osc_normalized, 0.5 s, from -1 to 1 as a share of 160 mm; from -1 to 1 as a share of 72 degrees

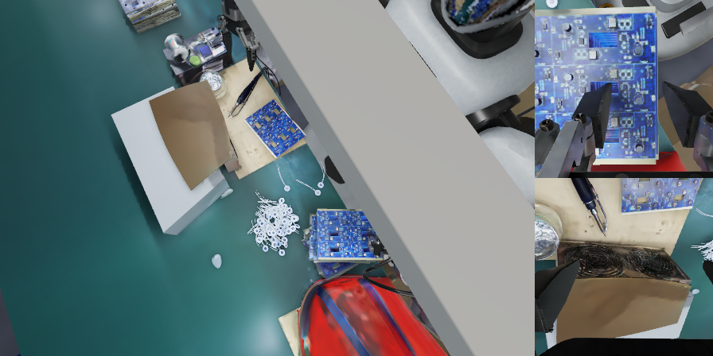R 286 -300 218, 19 37 -91, -21 92 33, 97. L 186 260 142, -17 -30 -94, -87 49 0, 44. Camera 451 160 912, -11 -21 -97, -88 47 0

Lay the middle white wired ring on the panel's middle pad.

[0.000, 0.000, 0.000, 0.000, 0.000, 0.000, -0.99, 0.069, -0.230, 0.244, 0.024, -0.006, 0.039, 0.10]
